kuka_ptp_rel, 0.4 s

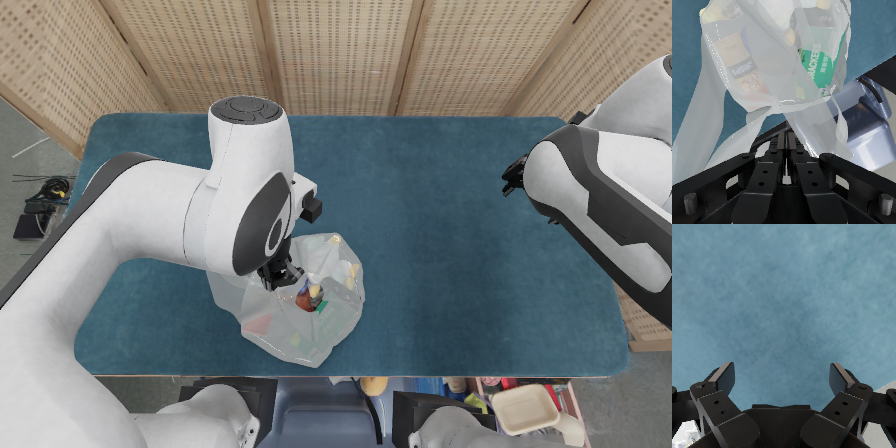R joints 9 -17 -18 -141 -6 124 -17, 436 -323 275, 0 0 -100, -53 -85 0, 85. L joints 5 -34 -24 -151 -16 99 -24, 256 130 279, -33 3 -94, -46 -88 13, 2. Camera 139 16 881, 35 2 -94, 8 -100 1

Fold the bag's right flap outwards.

R: PTP_REL {A1 0.44, A2 0.07, A3 -0.40, A4 0.01, A5 -0.12, A6 0.04, A7 0.10}
L: PTP_REL {A1 -0.46, A2 -4.01, A3 -8.43, A4 -0.65, A5 -7.43, A6 6.18, A7 -18.29}
L: GRIP(0.0)
